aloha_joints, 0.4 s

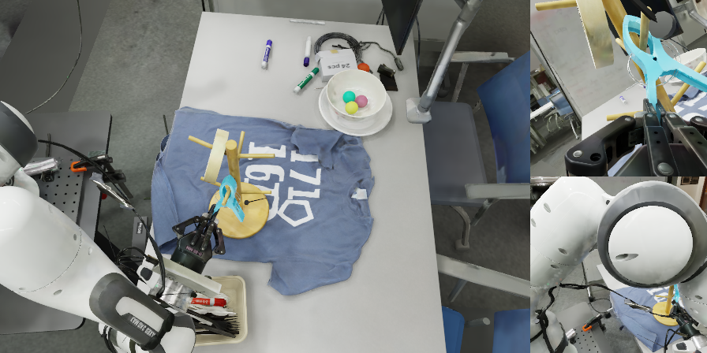R joints -37 50 -5 -113 80 79 46, 512 -91 172, 46 89 7, 79 -37 -49, 5. Camera 597 -419 997, 4 44 -90, 100 -7 1
[-0.646, 0.868, -0.082, -1.977, 1.389, 1.382, 0.802, 0.06]

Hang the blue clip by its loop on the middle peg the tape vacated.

[-0.646, 0.917, -0.066, -1.951, 1.409, 1.388, 0.776, 0.00]
